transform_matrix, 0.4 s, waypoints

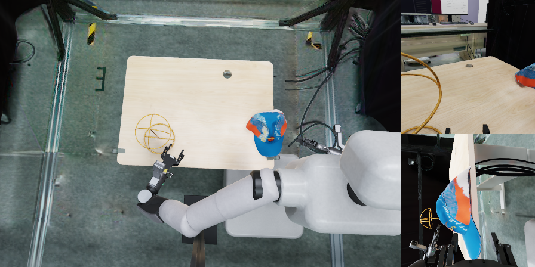R 241 -96 32, 39 89 -24, -7 -23 -97, 53. L 155 517 114, 86 -39 -32, -41 -91 1, 55. Camera -6 393 1330, 20 1 -98, 4 -100 0
right matrix: 0.918 -0.065 0.390 0.241 -0.395 -0.231 0.890 -0.096 0.032 -0.971 -0.237 0.032; gripper: 0.053
left matrix: 0.295 -0.412 0.862 0.155 -0.125 -0.911 -0.393 0.517 0.947 0.008 -0.321 0.114; gripper: 0.055

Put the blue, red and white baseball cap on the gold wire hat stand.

right matrix: 0.903 -0.076 0.424 0.188 -0.430 -0.131 0.893 -0.064 -0.013 -0.988 -0.151 0.022; gripper: 0.055
left matrix: 0.328 -0.075 0.942 0.143 -0.024 -0.997 -0.071 0.619 0.944 0.001 -0.329 0.133
